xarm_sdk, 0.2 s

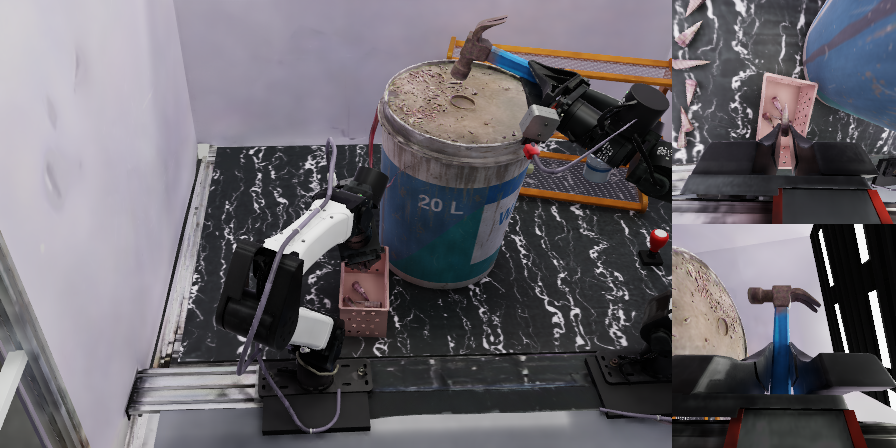R 218 -46 482, 63 72 28, -14 -25 96, 25. L 197 209 107, 59 -10 -80, 9 -98 18, 14. Camera -738 297 997, 76 -3 -65, -4 -100 0
right.set_servo_cartesian([218.0, -46.3, 482.1, 73.5, -3.5, 139.7])
right.set_gripper_position(228)
left.set_servo_cartesian([197.0, 209.2, 107.1, 167.1, -34.5, 12.4])
left.set_gripper_position(131)

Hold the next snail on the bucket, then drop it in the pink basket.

right.set_gripper_position(0)
left.set_servo_cartesian([195.1, 210.2, 98.6, 167.1, -34.3, 12.6])
left.set_gripper_position(0)
